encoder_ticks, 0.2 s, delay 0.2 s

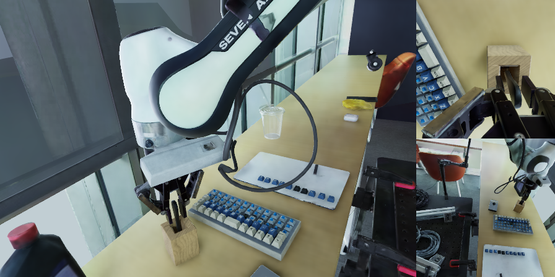R joints 21 50 2 -83 -3 133 49, 665 281 105, 1 0 -100, 41 91 0, 28. Camera 352 557 450, 56 -72 -41, -81 -57 -9
2288,2619,2074,1108,2017,3565,2604,28

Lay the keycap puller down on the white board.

2288,2615,2075,1104,2018,3565,2603,28
